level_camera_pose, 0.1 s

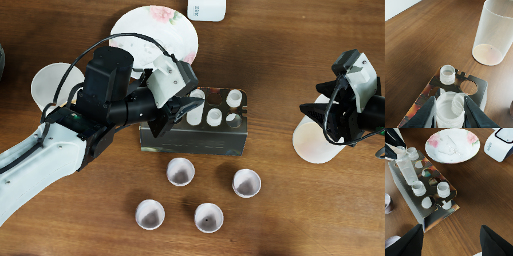R 234 637 318, -68 54 49, 63 8 78, 48. L 32 680 341, 83 42 36, 41 -3 -91, 23. Camera 856, 4 92 38, 100 -4 0
R559659330432554549563508578048 L508670335583542536541497409023

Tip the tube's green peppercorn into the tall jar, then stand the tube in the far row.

R540660335418554520522499597049 L508658334586538533535501406019
